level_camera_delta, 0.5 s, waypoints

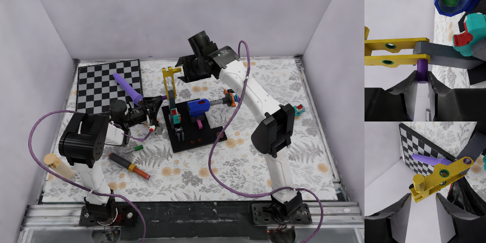R -20 709 643, -34 76 56, 20 64 -74, 37. L -106 831 597, 87 8 49, 7 96 -27, 17. Camera 963, -2 86 51, 100 2 0

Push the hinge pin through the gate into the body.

R502488496502500501501 L500500500500500500483
